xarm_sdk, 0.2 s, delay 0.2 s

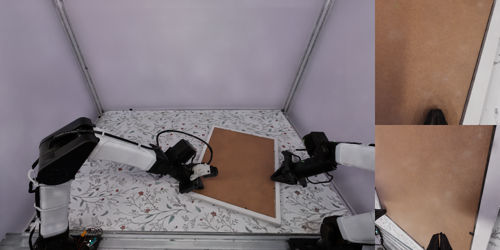R 223 -307 60, 21 60 -77, -25 -73 -63, 0. L 204 -30 27, 3 -62 -79, -100 -2 -2, 0. Camera -179 3 650, 77 2 -63, 2 -100 -2
right.set_servo_cartesian([223.1, -307.4, 60.0, -140.8, -0.3, -19.0])
right.set_gripper_position(0)
left.set_servo_cartesian([204.4, -30.1, 27.3, -178.8, -38.2, -89.6])
left.set_gripper_position(0)

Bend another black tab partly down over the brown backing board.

right.set_servo_cartesian([266.8, -344.7, 58.8, -142.8, 0.4, -18.6])
left.set_servo_cartesian([200.4, -20.7, 15.3, -180.1, -35.2, -88.9])
